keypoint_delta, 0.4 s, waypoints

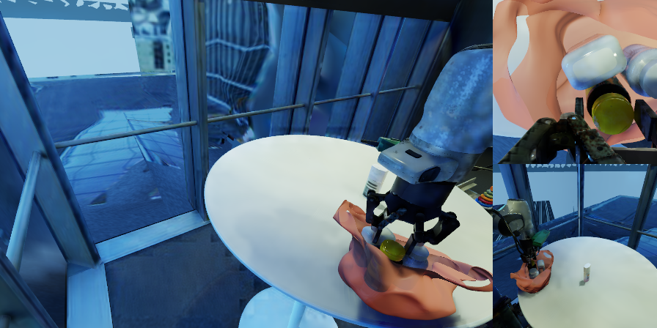R 300 345 325, -1 100 0, 90 1 -44, 53. Camera 459, 3 50 87, 100 -6 0

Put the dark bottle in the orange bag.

R503397498472502514535500483
